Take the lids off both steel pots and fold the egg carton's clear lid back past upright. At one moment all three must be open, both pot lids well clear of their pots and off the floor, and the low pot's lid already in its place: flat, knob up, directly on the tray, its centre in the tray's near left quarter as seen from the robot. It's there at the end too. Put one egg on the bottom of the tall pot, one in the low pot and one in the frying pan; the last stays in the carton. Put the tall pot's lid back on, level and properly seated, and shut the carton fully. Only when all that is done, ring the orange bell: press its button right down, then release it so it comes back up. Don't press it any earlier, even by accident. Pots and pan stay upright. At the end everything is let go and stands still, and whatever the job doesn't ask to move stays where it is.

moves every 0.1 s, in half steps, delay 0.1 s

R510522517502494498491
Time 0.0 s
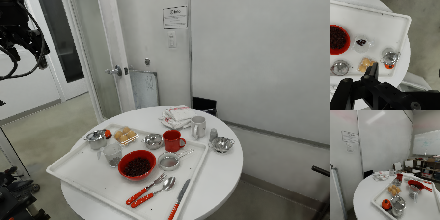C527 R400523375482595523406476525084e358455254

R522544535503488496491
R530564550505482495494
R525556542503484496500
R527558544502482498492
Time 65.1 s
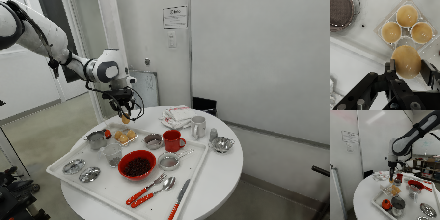C527 R436611456498600503400498501038e390495359

R553502432495500495490
R554504441497498494490
R560502445499498494490
R568500440499498492490
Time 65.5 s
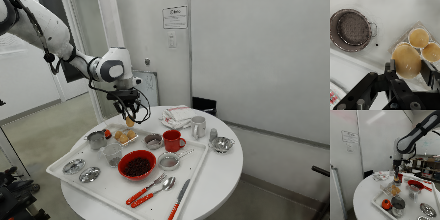C527 R444611445496600500400496501038e393489355

R559496453499498492490
R563496450501500494490
R565494448501498494490
R572496441501498494490
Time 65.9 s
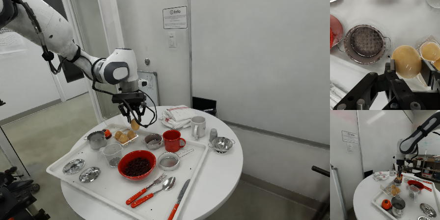C527 R452611437497600500400497501038e396487352

R558496455501500494490
R561496452501500494490
R563494450501500494490
R572496443501498494490
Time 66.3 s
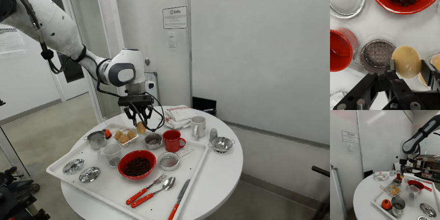C527 R460612428497600500400497501038e399485349

R560494457501498494490
R562494456501500494490
R567494452501500494490
R574496445501500494490
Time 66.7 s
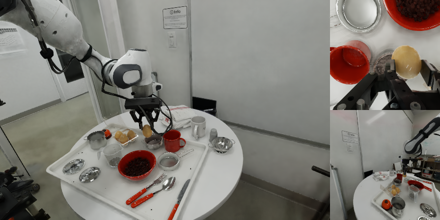C527 R469611420497600500400497501038e403483347

R560496457501500494490
R564496456501500494490
R565496454501498494490
R567496452501498494490
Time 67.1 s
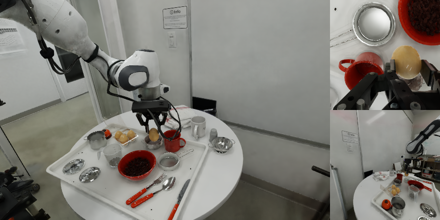C527 R477611412497600500400497501038e406483344

R562498458501500494490
R553508469501500494490
R541516479501500494490
R534524488501500494490
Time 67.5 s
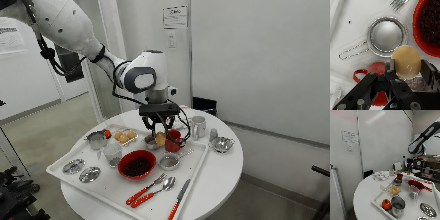C527 R483612405497600500400497501038e409482342

R531526494501500494490
R531528498
R530528502
R530528502
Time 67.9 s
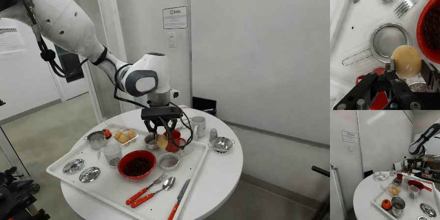C527 R485614402497600499400497501038e410483342

R530528504
R532528504
R529524508
R527520512
